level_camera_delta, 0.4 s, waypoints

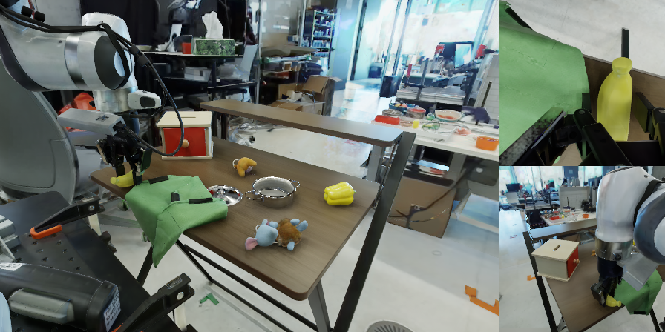R -280 307 613, 0 100 0, -93 0 36, 46. Camera 325, 1 40 92, 100 -3 0

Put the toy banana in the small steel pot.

R500502502500501500460
